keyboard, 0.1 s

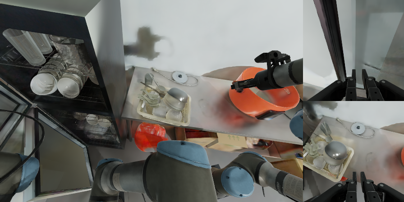R 442 394 380, -11 87 49, 98 1 21, 12. L -570 370 -13, -87 47 -11, -13 -1 99, 17. Camera 838, 8 82 56, 99 -10 0

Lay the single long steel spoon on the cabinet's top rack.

L> d18 f12 w30 e4 l2 x1
